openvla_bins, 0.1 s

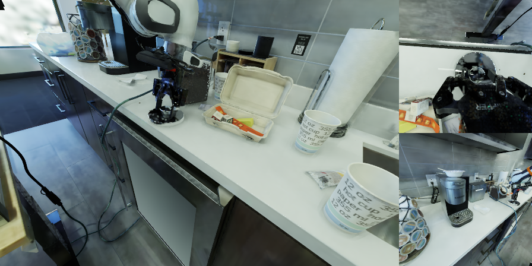R -123 -77 581, -25 90 36, -79 -41 47, 72. Camera 300, 9 -82 -56

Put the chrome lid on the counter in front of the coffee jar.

128 128 128 128 128 128 206
